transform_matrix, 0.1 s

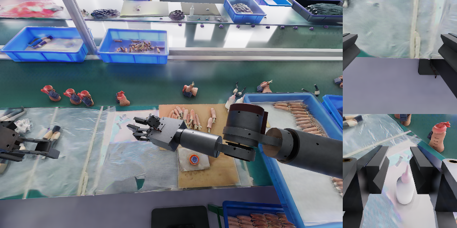R 447 217 115, 47 73 -49, 83 -56 -3, 23. L 328 462 151, 3 -2 -100, 3 -100 3, 82. Camera 205 115 563, 53 -6 -85, -5 -100 4
right matrix: 0.295 0.830 0.473 0.447 0.395 -0.557 0.731 0.217 0.870 -0.028 -0.492 0.115; gripper: 0.023
left matrix: 0.999 0.032 0.031 0.328 0.032 -0.999 -0.025 0.462 0.030 0.026 -0.999 0.151; gripper: 0.082

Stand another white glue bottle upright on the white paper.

right matrix: 0.276 0.830 0.484 0.449 0.397 -0.557 0.729 0.212 0.875 -0.009 -0.484 0.122; gripper: 0.025
left matrix: 0.999 0.031 0.031 0.328 0.032 -0.999 -0.025 0.462 0.030 0.026 -0.999 0.151
